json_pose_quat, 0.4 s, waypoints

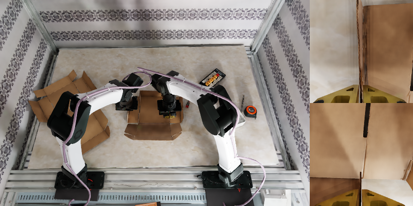R 279 -75 48, -13 -3 -99, 6 -100 3, 1. L 333 123 44, 26 6 -96, -2 -100 -6, 1. Camera -179 -23 966, 50 1 -87, 0 -100 -2
{"right": {"position": [0.279, -0.075, 0.048], "rotation": [0.015, 0.997, 0.028, -0.063], "gripper": 0.001}, "left": {"position": [0.333, 0.123, 0.044], "rotation": [0.031, -0.991, 0.014, -0.130], "gripper": 0.001}}

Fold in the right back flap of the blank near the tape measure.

{"right": {"position": [0.280, -0.074, 0.043], "rotation": [0.009, 0.994, 0.009, -0.105], "gripper": 0.000}, "left": {"rotation": [0.031, -0.991, 0.015, -0.131], "gripper": 0.000}}
